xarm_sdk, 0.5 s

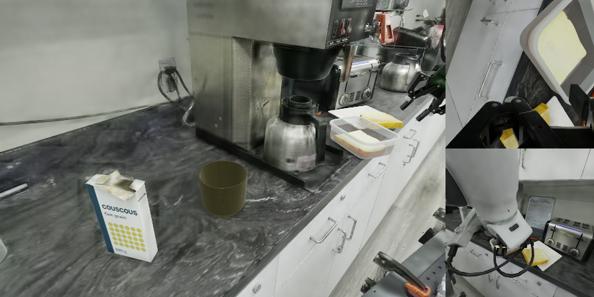R 383 -201 123, 39 33 -86, 68 53 51, 52. Camera 42 641 426, 75 -44 -49, -52 -85 -2
arm.set_servo_cartesian([383.0, -200.6, 122.9, 149.5, -0.8, 128.6])
arm.set_gripper_position(503)

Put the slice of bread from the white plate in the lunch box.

arm.set_servo_cartesian([409.2, -261.2, 84.1, 138.5, -0.1, 108.1])
